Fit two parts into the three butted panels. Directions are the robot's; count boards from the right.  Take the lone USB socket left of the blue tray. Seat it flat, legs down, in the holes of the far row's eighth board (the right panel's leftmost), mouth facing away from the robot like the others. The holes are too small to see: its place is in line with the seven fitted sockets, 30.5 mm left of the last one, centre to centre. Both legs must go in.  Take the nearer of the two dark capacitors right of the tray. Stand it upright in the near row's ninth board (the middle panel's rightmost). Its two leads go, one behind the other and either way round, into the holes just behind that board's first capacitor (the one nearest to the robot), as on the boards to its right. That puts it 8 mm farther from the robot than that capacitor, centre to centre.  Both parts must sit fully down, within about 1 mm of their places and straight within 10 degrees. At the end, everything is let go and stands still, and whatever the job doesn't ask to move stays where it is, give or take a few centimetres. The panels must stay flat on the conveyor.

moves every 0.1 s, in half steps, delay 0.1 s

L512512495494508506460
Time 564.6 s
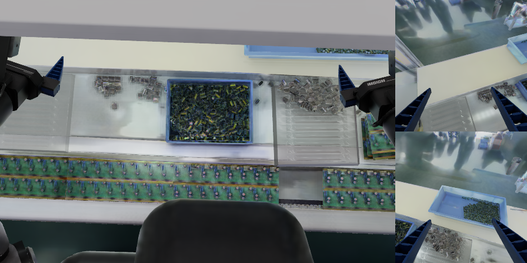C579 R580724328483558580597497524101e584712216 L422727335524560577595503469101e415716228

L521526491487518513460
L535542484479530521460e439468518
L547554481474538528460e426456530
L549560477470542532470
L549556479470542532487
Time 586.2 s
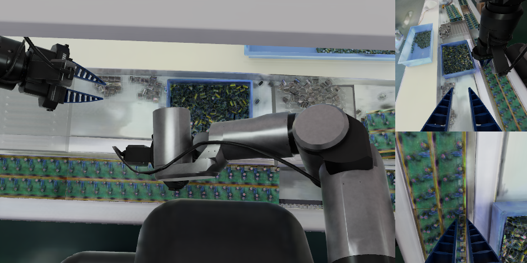C579 R491780285501600500504500600014e548681281 L453734316583555489482508402025e389669264

R502448506502496500500
R524434525506482502500
R546430539506470504500
R572452558510462505500
R584476565512454507500
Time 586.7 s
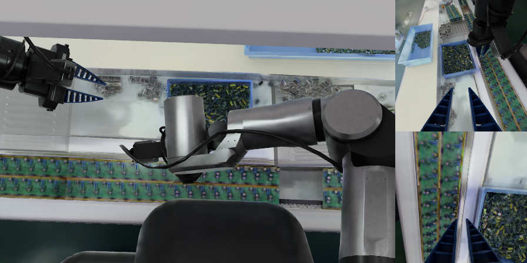C579 R498767291499600503487497599014e558672283 L453734316583555489482508402025e389669264

R596492564510454503500
R598496568510456503500
R598498568510460503500
R600500566508462504500
R594508564508458504500
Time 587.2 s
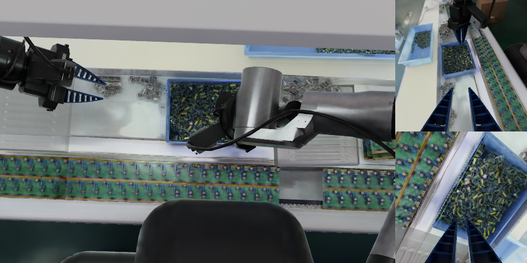C579 R521765308491599510446487583014e580664280 L453734316583555489482508402025e389669264

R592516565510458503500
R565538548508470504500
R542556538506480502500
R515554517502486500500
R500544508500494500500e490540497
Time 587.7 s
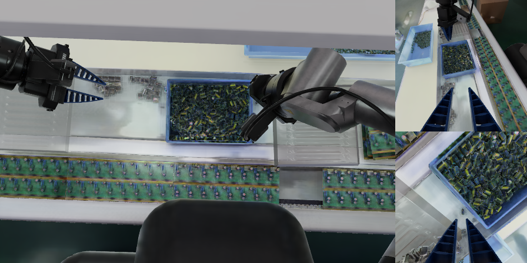C579 R537773321484598513423480561014e588665275 L453734316583555489482508402025e389669264

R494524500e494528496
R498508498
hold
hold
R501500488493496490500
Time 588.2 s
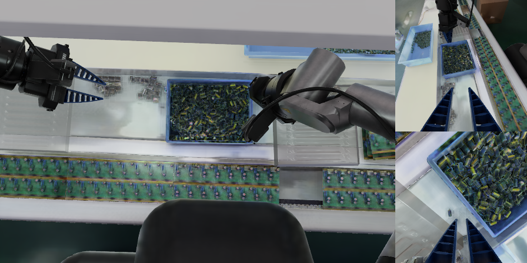C579 R537777321484598513422480560014e586669275 L453734316583555489482508402025e389669264

R506500474487492481500
R500498474487490481500
R503498480489492485500
R499498490494494492500
hold
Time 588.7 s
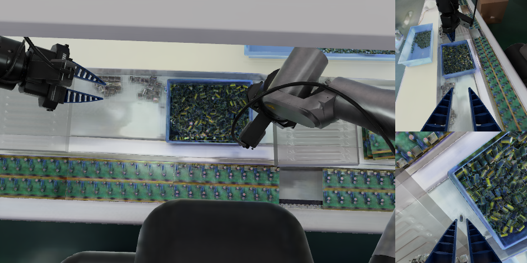C579 R538777315497600502417496556014e581668278 L453734316583555489482508402025e389669264

hold
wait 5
R500504500500502498500
R502510500
R500508502
R500510500500504500500
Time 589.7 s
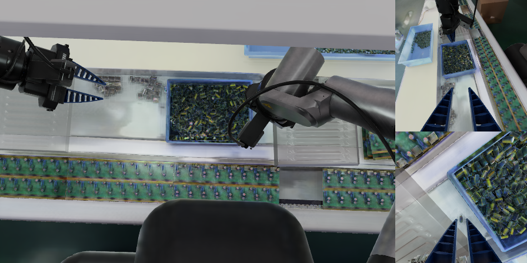C579 R539778316498600502417497556014e580669278 L453734316583555489482508402025e389669264

R500512498498506498500
R502512498
R500512498
R500512498
R500510498
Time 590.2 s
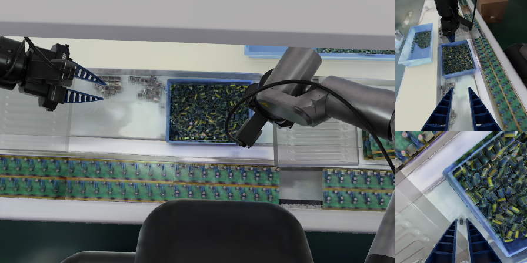C579 R539780316499600501419499558014e579670279 L453734316583555489482508402025e389669264

R500508498
R500506498
R500506498
R500506500
R500506498
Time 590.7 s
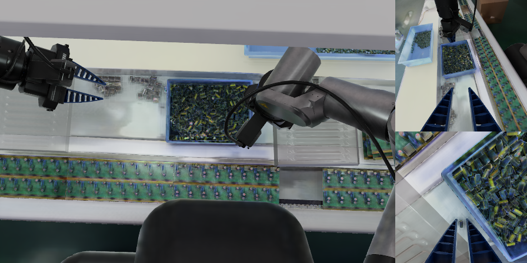C579 R538781316499600501419499558014e578671279 L453734316583555489482508402025e389669264

R500506498
R500508498
R500508498
R500500500
hold
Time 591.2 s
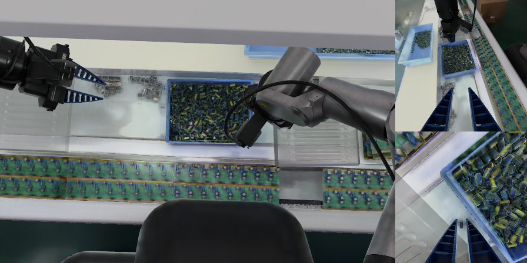C579 R539782316499600501419499558013e578672279 L453734316583555489482508402025e389669264

R500498500
R502496500
R500498500
R502498500
hold
R500500500
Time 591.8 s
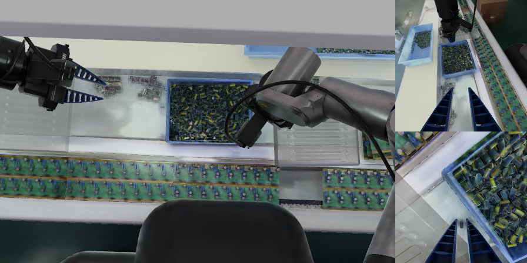C579 R539782316499600501419499558013e578672279 L453734316583555489482508402025e389669264

R500500498
hold
hold
hold
hold
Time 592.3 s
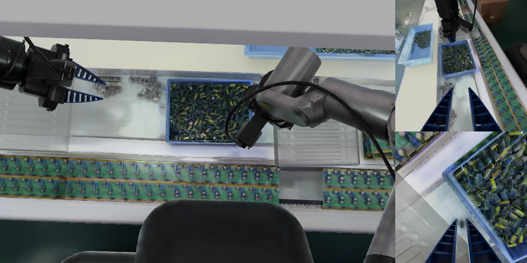C579 R539782316499600501419499558013e578672279 L453734316583555489482508402025e389669264

R500500500500500500487
R500500498500500500487
hold
hold
hold
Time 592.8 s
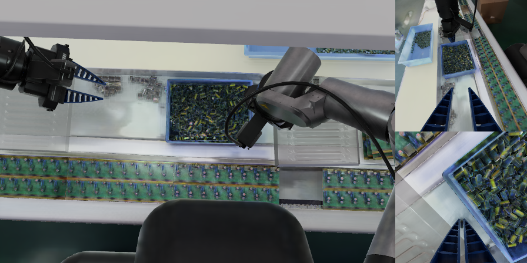C579 R539782315499600501419498558004e579670278 L453734316583555489482508402025e390669265

R500476500502498500496 L512504497496500500528
R500450498504496500496 L524506495492500502528
R494418494508482500496 L543512487486504505516
R489402487512472501496 L555516483482506507500
R483420479518460501496 L561516482480506507500
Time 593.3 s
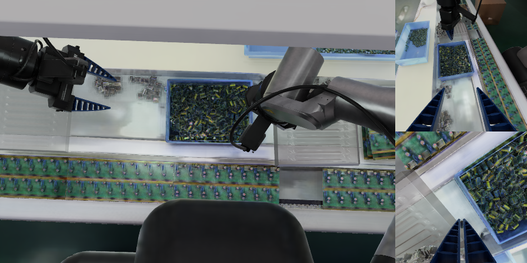C579 R538770314499600504414497551004e583664278 L459736315581557485482499402053e392670267

R480444473522450501496 L561516482480504507500
R470464462522446501496e533488480 L559516484480504507500
R464472462522446501496e527500482 L559516484481506509500
R454478463520448501496 L559516482480506507500
R452482471520448501496 L559516482482504505500
